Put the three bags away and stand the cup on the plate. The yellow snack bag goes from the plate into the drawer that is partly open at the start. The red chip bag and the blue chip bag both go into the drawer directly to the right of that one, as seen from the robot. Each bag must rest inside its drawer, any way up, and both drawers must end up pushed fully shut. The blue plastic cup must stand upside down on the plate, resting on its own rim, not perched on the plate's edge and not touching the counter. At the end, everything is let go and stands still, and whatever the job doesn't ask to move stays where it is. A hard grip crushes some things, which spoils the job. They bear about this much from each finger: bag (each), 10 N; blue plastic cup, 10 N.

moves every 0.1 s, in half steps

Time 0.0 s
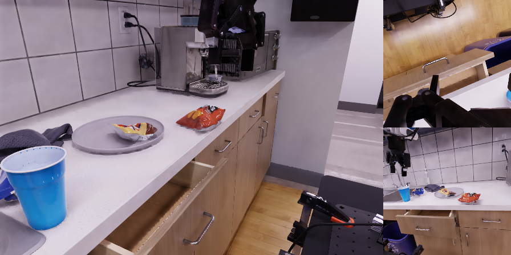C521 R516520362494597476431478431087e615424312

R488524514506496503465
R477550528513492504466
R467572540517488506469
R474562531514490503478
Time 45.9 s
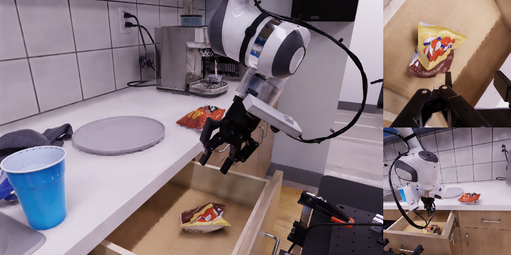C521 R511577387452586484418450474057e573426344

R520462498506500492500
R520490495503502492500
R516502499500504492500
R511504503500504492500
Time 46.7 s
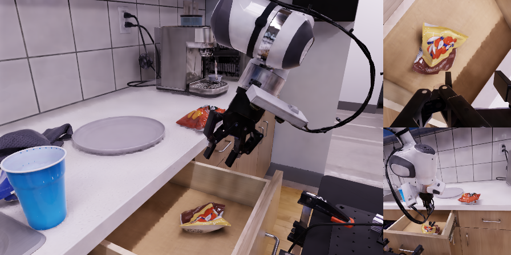C521 R514574387455588486416453474057e577424339

hold
hold
hold
hold
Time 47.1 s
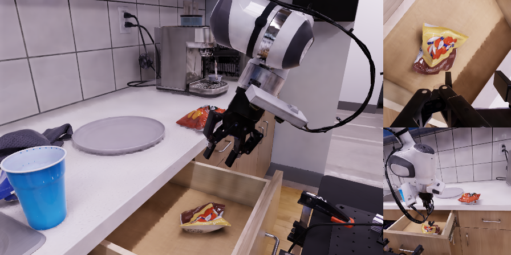C521 R514574387456589486415453474057e577424339

hold
hold
hold
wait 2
R528500503501496499464
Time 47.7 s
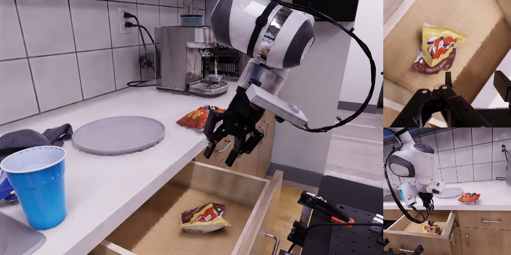C521 R514574387455588486415453474057e578424339

R558500508503494497464
R579498513503492497468
R593494516503492497477
R599492516503490497486
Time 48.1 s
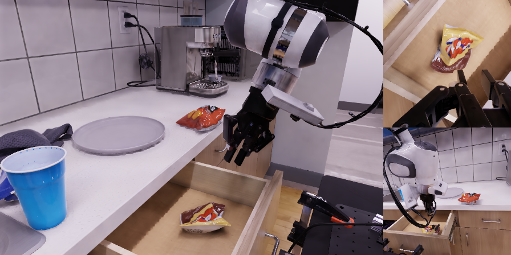C521 R525575389460591487414458471024e581423338

R593490513503490500495
R592490509503488500500
R592490506501488501500
R589490506501488501500
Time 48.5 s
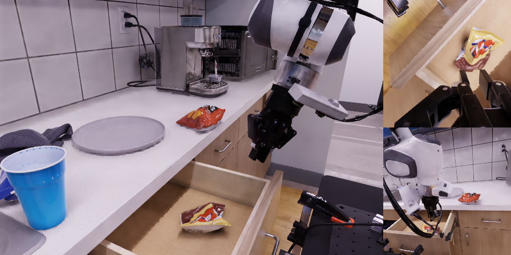C521 R539575391464592488414462466021e587422336

R590496504500488503500
R590500504500488503500
R588506501500488503500
R576528496500490506500
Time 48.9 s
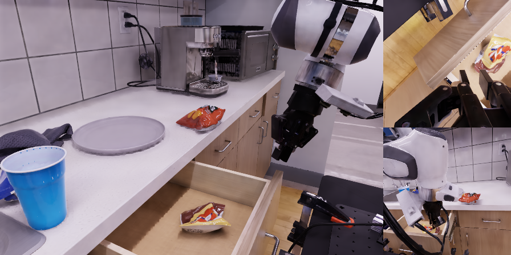C521 R553575393466593488415464463021e592422335

R564550488498492507500
R550560485497494508500
R536576491496494507500
R524582499496496504500
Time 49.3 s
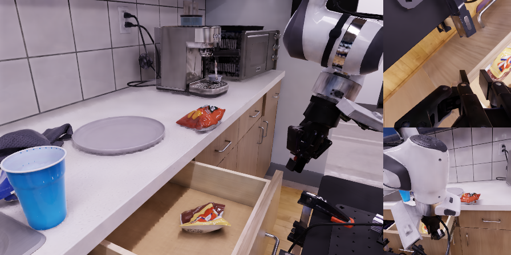C521 R559581390463592487416461461021e591422339

R514582509
R507568516
R500560517
R493554515
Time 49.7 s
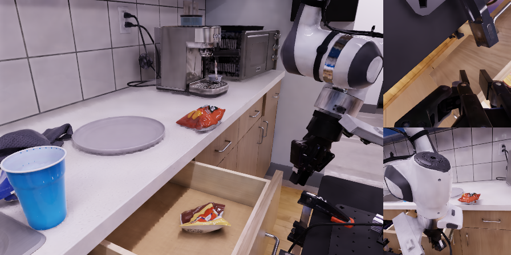C521 R562590389464592486416461461021e583426349

R490548515
R490544513
R490540513
R490538513
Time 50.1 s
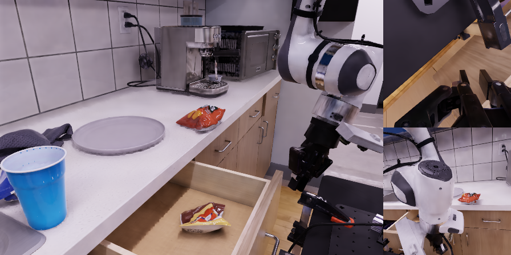C521 R562594389464592486416462461021e578429354

R488536511500498506500
R488536511500498506500
R488532511500498506500
R488526511500498506500
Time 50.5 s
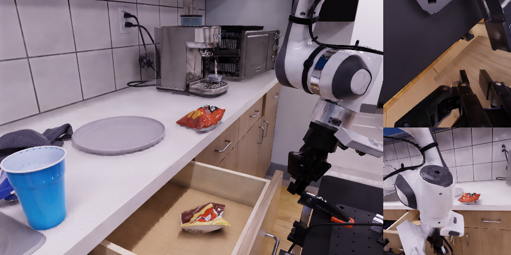C521 R562597389465593486416462460021e576430357

R488520511500500506500
R488516511500500508500
R490514510500500508500
R493512510500500506500
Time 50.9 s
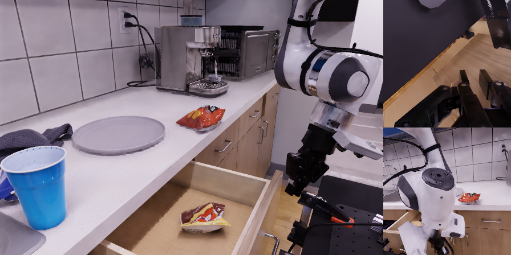C521 R561598390463592486417460461021e575432359

R497510506
R497506503
hold
hold
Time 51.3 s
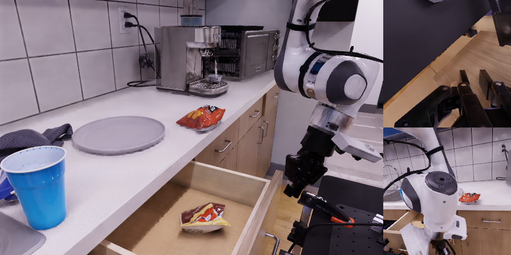C521 R561599391462591485417460461021e575433361

hold
R501496499
R501496499
R501496499
R501496499
R501496499
R501496499
R501496499
R501496499
R501496499
R501496499
R501496499
hold
R490498504
R480498511
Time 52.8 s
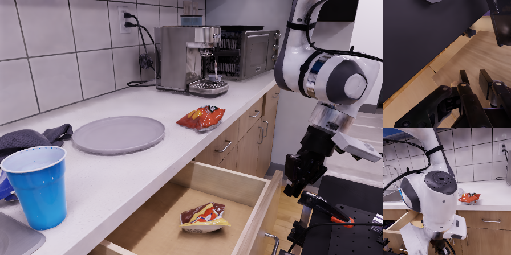C521 R561599391462591486418459460021e575433361

R463502519499500501500
R447504526497500506500
R426510536494500511500
R412518541491500517500
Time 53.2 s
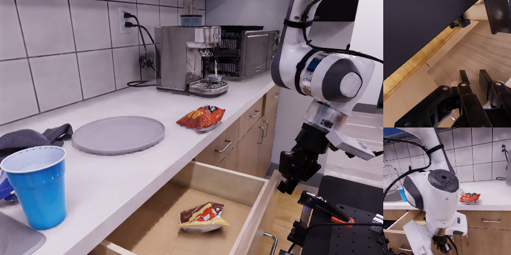C521 R557598393459590486419457460021e574433361

R409520544490500518500
R396524551488502520500
R390526553487502521500
R402528548488502520500
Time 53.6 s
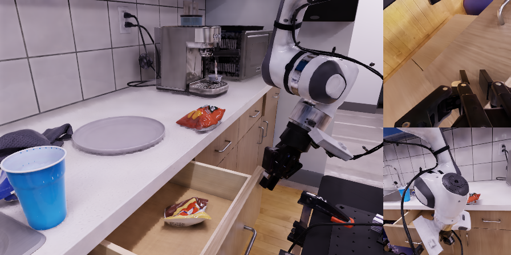C521 R547598398452586483423450460021e572435364

R400530549487502521500
R399534551485502522500
R412534544486502520500
R406536546486502520500
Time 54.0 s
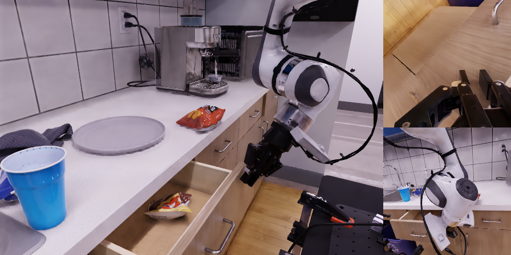C521 R534599404442579480430439462021e569440370

R402538548485502522500
R412536544486504520500
R414540544495516521500
R419544542502528523500
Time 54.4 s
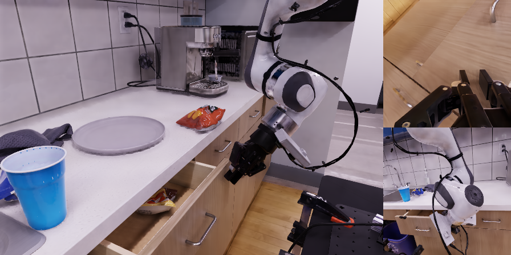C521 R524601410434573481435432466021e567446375

R419546540509536524500
R422546540514538526500
R422546540515538524500
R422544540517538526500
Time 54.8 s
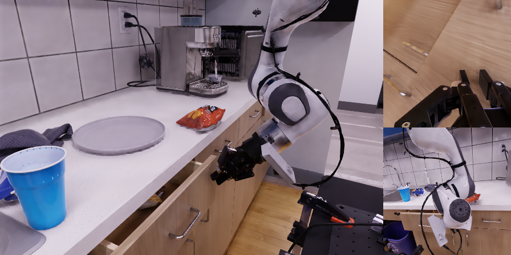C521 R516604415425566499436428473021e566449378

R424542540515534524500
R427540537512530521500
R433536534508518514500
R437530530503508509500
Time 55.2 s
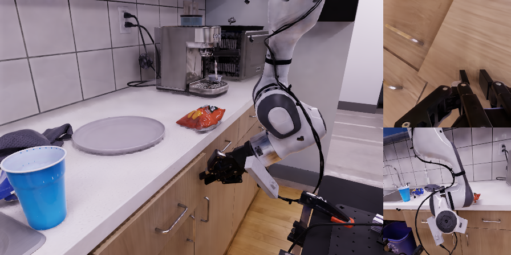C521 R507606420420558517440423478021e563454382

R442526526
R444524523
R454524516
R457526511
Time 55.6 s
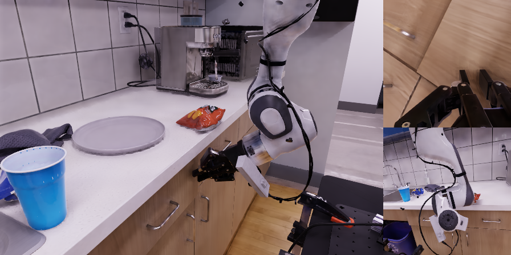C521 R502606424419556519441422477021e562456383

R460526508
R463528505
R460528505
R460528505494502497500
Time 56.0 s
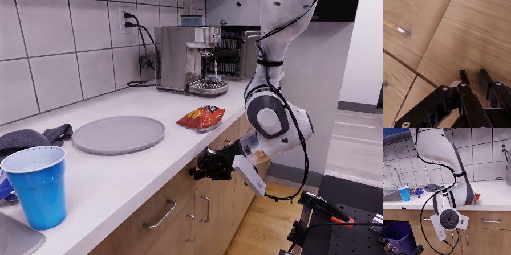C521 R500606425419555519442422476021e562457383

R459528506494502497500
R465528504493502498500
R467528501493500498500
R467526501493500498500
R467526501493500498500
R467526501493500498500
R467526501493500498500
R467526501493500498500
R467526501493500498500
R493526487493500498500
R519524473493500498500
R526524469493500498500
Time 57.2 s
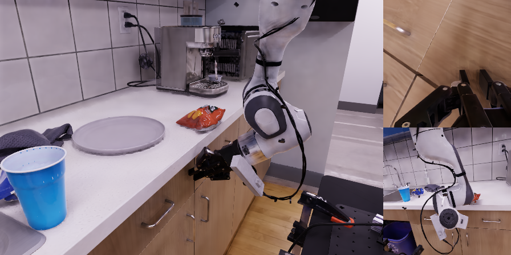C521 R500606425419556519441423476021e562457383

R552522456494500500540
R569514447496500501540
R564508452496498501540
R552490436490500504540
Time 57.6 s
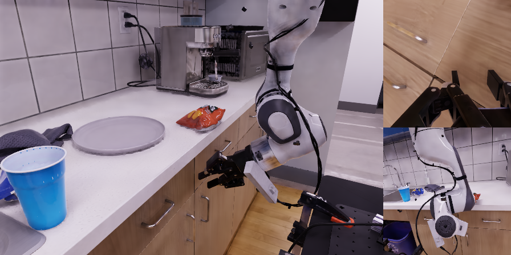C521 R509609420420557520440423479046e564456383

R535470421484500507540
R521466421484500507536
R493446404474502511528
R465428392463506514520
